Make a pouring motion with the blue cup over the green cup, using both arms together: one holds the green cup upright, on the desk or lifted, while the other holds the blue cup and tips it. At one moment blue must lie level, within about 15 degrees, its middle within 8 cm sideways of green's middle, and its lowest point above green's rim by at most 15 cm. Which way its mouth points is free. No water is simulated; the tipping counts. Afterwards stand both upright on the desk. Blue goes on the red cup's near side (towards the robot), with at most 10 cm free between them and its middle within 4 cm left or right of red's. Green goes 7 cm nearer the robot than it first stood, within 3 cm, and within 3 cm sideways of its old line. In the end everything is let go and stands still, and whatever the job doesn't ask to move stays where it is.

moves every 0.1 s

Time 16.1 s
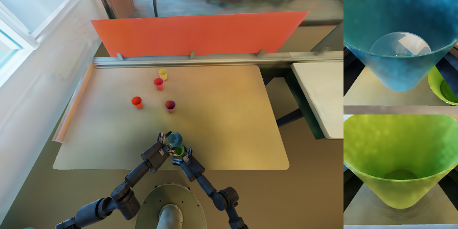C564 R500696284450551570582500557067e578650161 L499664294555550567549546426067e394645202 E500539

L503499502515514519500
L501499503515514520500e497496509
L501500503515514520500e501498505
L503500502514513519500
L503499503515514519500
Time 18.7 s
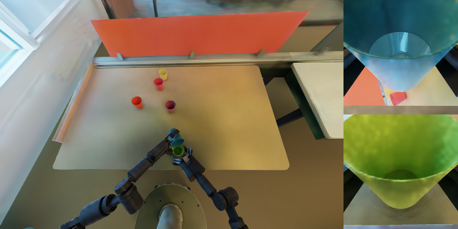C564 R500696284450551570582500557067e578650161 L500664298555550567470586460067e400646201 E500539

R500500500 L496500502486486481500
R500500500 L496500502486486481500
R499500500 L495500502485486481500
L495501502486487481500e503501496
L496501502486487481500e497501500
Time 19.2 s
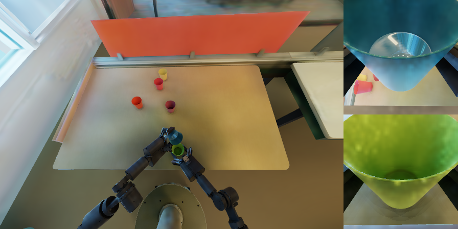C564 R500696284450551571582500557067e578650161 L498664300555550567513574434067e406647193 E500539

R502500499 L495500502486487482500
R505500499 L495500503486486481500
R509501497 L493502503486487482500e502501497
R513503495500501500500 L491502505487487482500e494501502
R514506494500502500500 L483505510490487486500
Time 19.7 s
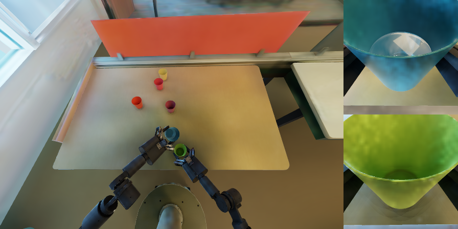C564 R504696283451550571582500557067e581650159 L494664302554550567551544426067e407647191 E500539

R514508494 L475509514491487488500
R509509496 L467513518493487490500e483503503
R504509498 L460516522495488493500e473503508
R501506499 L456517524497489495500
R500503500 L455517524497488494500
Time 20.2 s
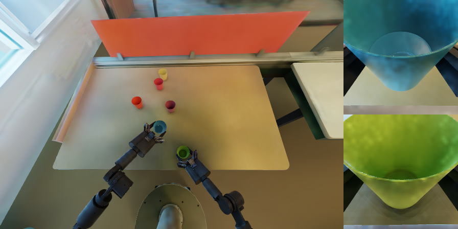C564 R508700281452550572583501555067e585650158 L475671314546550574573527437067e401648191 E500539

L455517525497487493500e482501505
L455518525497487494500e480500508
L455518525497489495500
L454516525497488494500
L454517525498487494500
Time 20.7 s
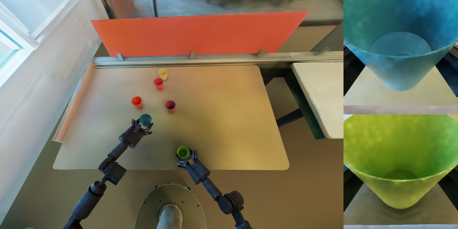C564 R508700281452550572583500556067e585650158 L451681328533550580588514454067e396648194 E500539

L456517525498488493500
L456517524498488493500e490497511
L456518523499488494500e491496512
L464519520500491496500
L471521517499492496500
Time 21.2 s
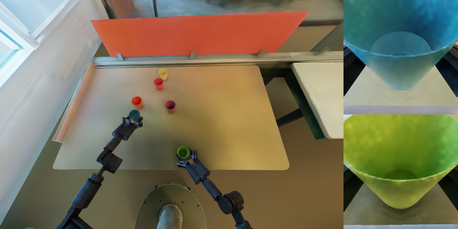C564 R508700281452550572583500556067e585650158 L430692341522550584596503473067e394646199 E500539

L481521511499495497500
L490521506500497498500
L495517502
L499512500e497499502
L499506500e493500502
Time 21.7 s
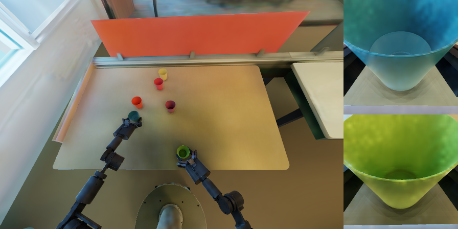C564 R508700281452550572583500556067e585650158 L426701343520550584597499478067e397645201 E500539

L500503500
hold
hold
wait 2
R500500500500501500514 L499501500500500500514
R500500500500501500510 L499500500500500500511
